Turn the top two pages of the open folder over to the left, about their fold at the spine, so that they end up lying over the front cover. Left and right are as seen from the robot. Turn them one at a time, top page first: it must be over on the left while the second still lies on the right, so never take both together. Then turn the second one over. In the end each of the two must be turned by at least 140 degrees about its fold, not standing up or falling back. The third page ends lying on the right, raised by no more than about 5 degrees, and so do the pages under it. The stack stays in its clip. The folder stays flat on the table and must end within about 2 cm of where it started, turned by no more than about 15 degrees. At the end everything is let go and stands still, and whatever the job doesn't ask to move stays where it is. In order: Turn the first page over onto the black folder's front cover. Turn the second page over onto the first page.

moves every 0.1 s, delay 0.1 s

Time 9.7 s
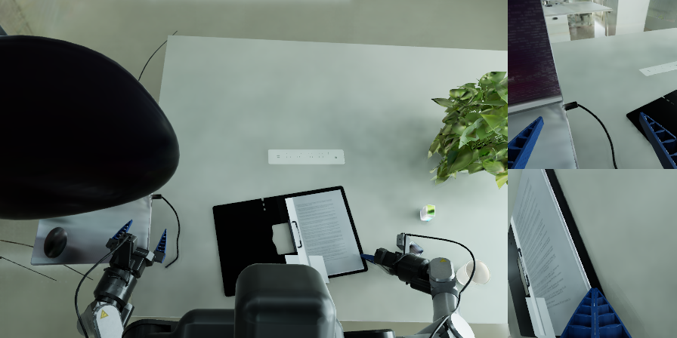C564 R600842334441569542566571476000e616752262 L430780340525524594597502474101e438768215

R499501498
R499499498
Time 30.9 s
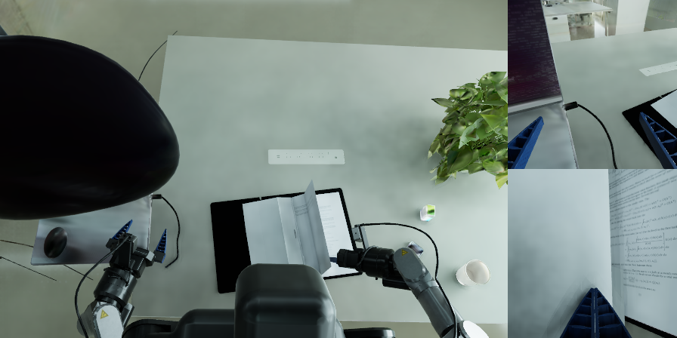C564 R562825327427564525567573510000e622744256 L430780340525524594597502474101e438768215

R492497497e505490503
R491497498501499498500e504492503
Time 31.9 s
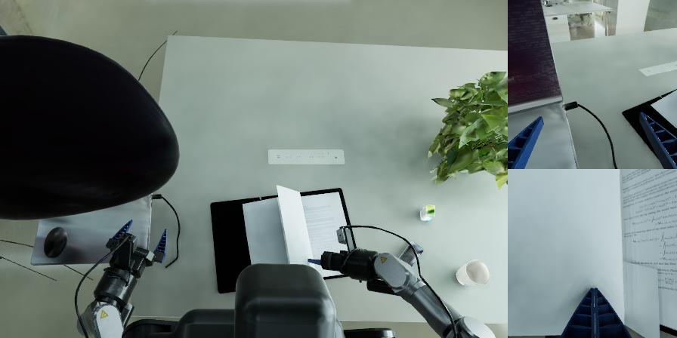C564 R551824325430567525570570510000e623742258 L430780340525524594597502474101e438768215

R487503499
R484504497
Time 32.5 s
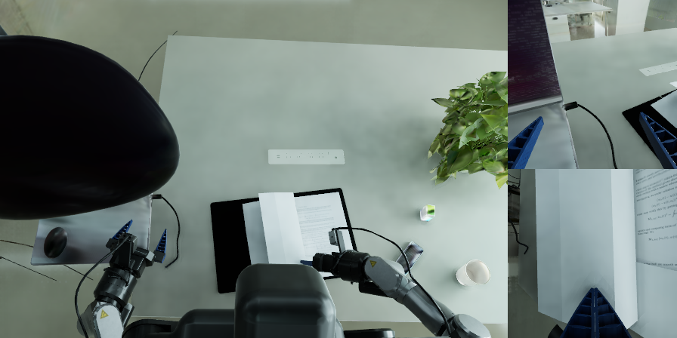C564 R545826325430567525571570510000e622744259 L430780340525524594597502474101e438768215

R489503499
R490503498
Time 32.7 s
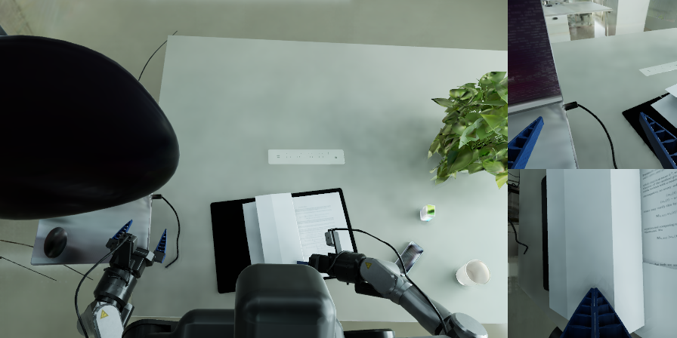C564 R542827324430567525570570510000e621745260 L430780340525524594597502474101e438768215

R488504498
R491503498
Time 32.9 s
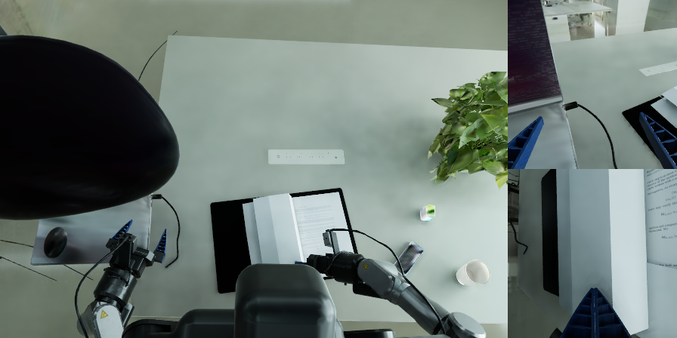C564 R541828324430567525571570510000e620746260 L430780340525524594597502474101e438768215

R498496500
R503491502
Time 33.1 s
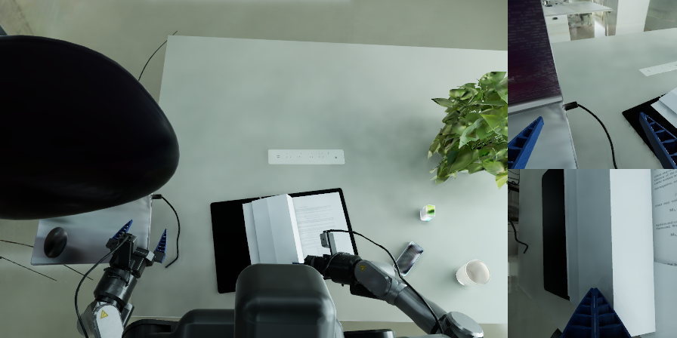C564 R539828324430567525570571510000e620746260 L430780340525524594597502474101e438768215

R506488503500500500540
R508487502500500500540
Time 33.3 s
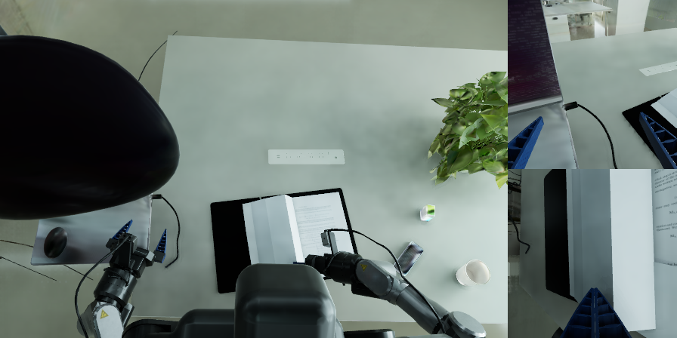C564 R540826324430567525570571510011e621744260 L430780340525524594597502474101e438768215

R509487502500500500539
R507491502500499500519
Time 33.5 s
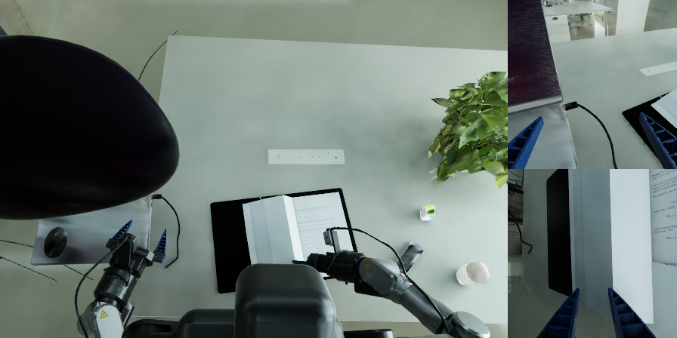C564 R542823324430567525570571510043e622742260 L430780340525524594597502474101e438768215

R507492502500499500540
R509490502500500500540
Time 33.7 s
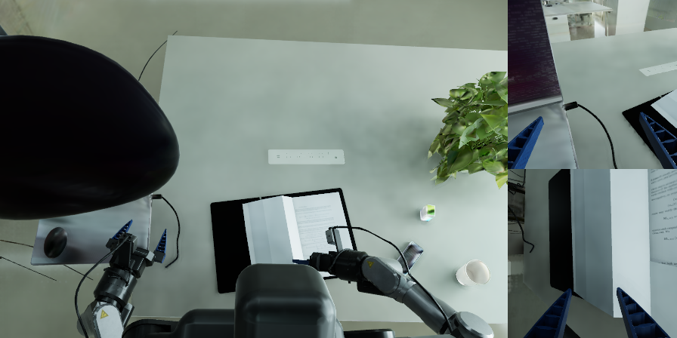C564 R543822324429566524570571510056e623741260 L430780340525524594597502474101e438768215

R510489503500500500537
R508491502500500500518
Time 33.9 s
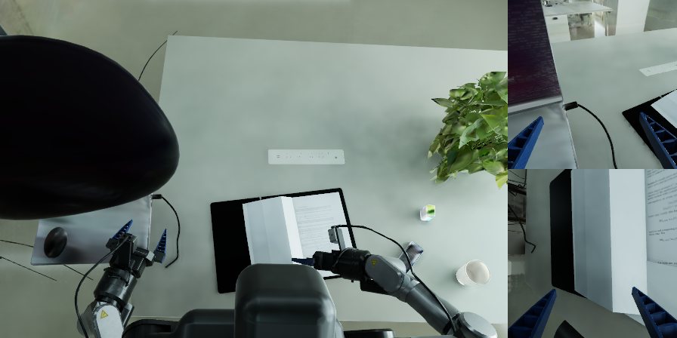C564 R545819325429566524570571510093e624739259 L430780340525524594597502474101e438768215

R504495501501500499507
hold
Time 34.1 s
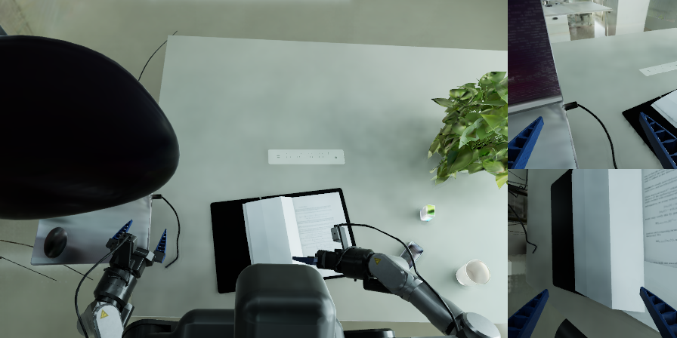C564 R546818325430567524570571510099e624738259 L430780340525524594597502474101e438768215

hold
hold
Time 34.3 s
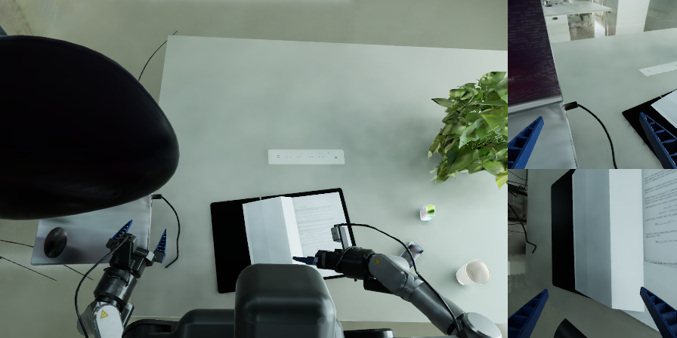C564 R546818325430567525570570511100e625738259 L430780340525524594597502474101e438768215

hold
R509501501499501500500e501498498
R530502505498503498500e504492495
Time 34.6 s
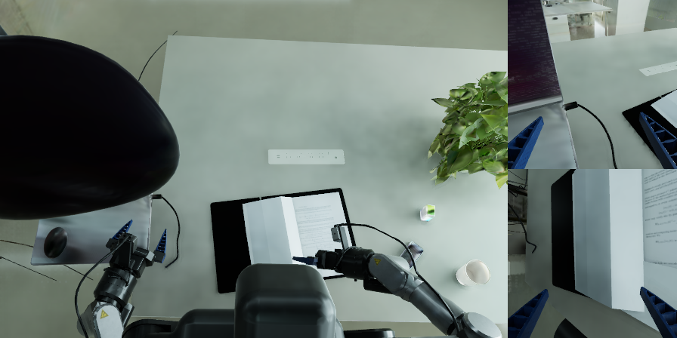C564 R547818325430567524570570510100e625738259 L430780340525524594597502474101e438768215

R557499510497506495500e508484491
R575491512497507495500e510477489
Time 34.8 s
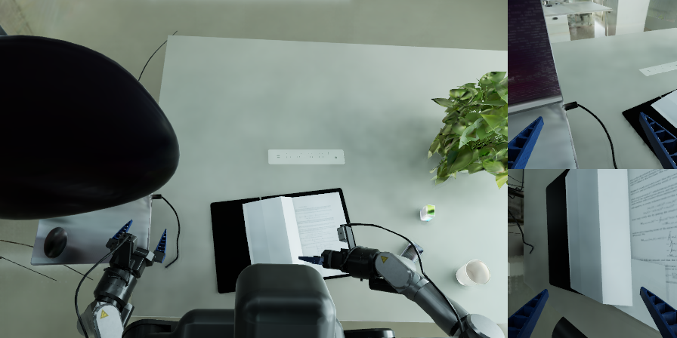C564 R554818326431568525572569507100e626736258 L430780340525524594597502474101e438768215

R582481513498507496500e511473489
R579471514501507497500e509472490
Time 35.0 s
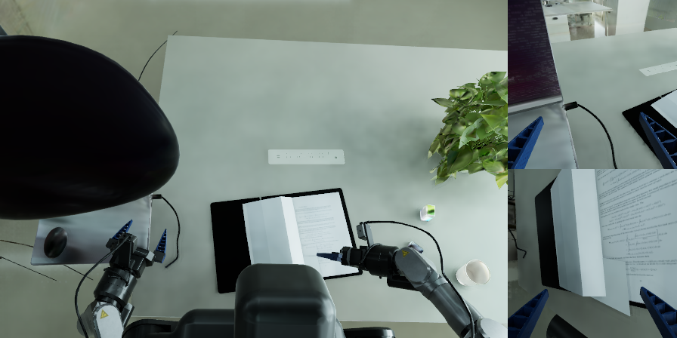C564 R570815327434571526574568502100e628731255 L430780340525524594597502474101e438768215

R568465514503506499500e508473491
R552467512504505500500e505478494
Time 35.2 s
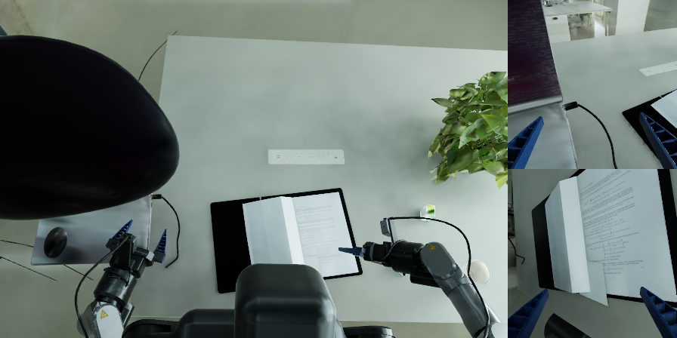C564 R588807330436571530574567500100e630724253 L430780340525524594597502474101e438768215

R532477509503503500500e503486497
R513490503e501494499
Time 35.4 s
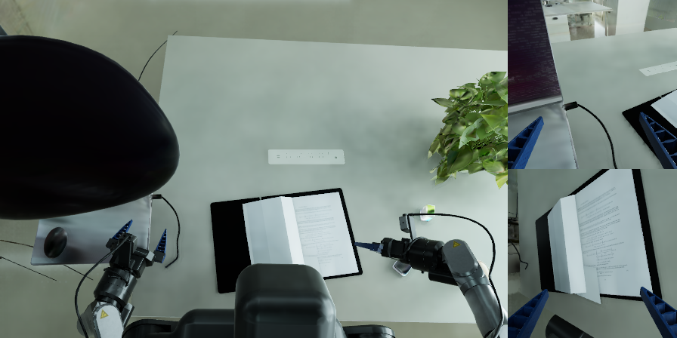C564 R594803332437570533574567500100e630721253 L430780340525524594597502474101e438768215

R503497501
hold
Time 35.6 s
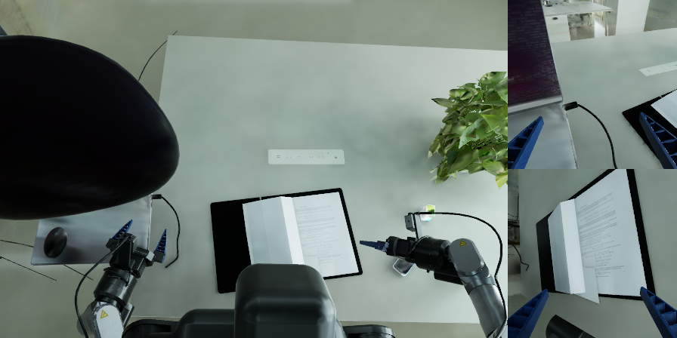C564 R596801332437570534574567500100e631720253 L430780340525524594597502474101e438768215

hold
hold
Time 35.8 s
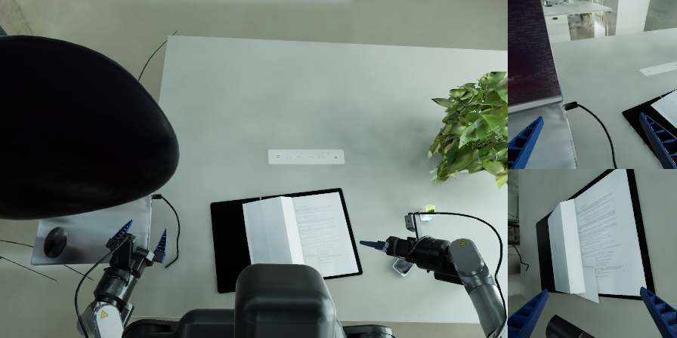C564 R596801332437570534574567500100e631720253 L430780340525524594597502474101e438768215

hold
hold
